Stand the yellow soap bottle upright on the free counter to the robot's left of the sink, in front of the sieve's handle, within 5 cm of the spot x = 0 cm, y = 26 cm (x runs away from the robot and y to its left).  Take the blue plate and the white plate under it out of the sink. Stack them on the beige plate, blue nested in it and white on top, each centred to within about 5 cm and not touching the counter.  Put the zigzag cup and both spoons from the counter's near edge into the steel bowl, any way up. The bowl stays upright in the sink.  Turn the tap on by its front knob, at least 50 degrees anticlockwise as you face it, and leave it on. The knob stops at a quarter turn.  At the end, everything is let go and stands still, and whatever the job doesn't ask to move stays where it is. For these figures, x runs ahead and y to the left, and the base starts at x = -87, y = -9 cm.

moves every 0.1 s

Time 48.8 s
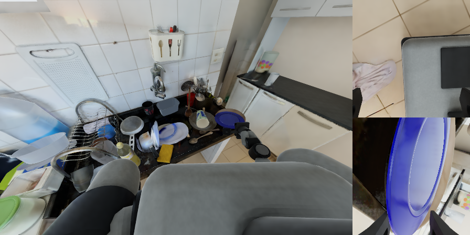C545 R597636357517554583494417555035e575608228 L462727282502595532600500495089e461609221

R476506487497492501489
R473503491497492500500
R466506492496489501500
R461506492496487501500
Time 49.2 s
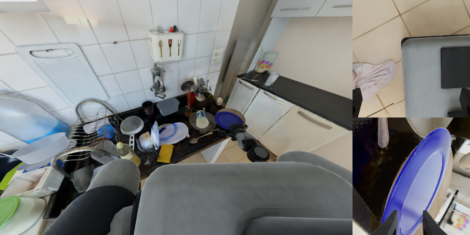C545 R584636354503556583486418555022e576607224 L462727282502595532600500495089e461609221

R479509492496493500500
R477507493496493501500
R469507492496490501500
R461507491496487501500e512494499
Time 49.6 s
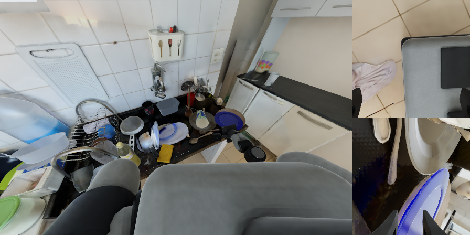C545 R572638353492558581480420556022e578606224 L462727282502595532600500495089e461609221

R478506493496493500500e510495499
R478505493496493500500
R469504493496490500500
R462505491496487501500
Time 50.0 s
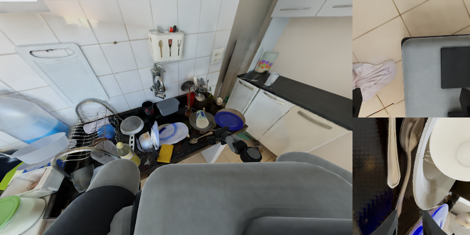C545 R562640350483561577475422557022e580605224 L462727282502595532600500495089e461609221

R480503495498493500500
R480501495498493500500
R470501492497490500500
R463501490496488500500
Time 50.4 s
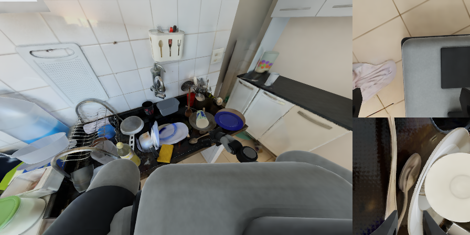C545 R550641348472563573469423555022e581605225 L462727282502595532600500495089e461609221

R480500495498494499500
R481499494498494499500
R472499490497491500500e507496506
R463498488497489501500e508496508
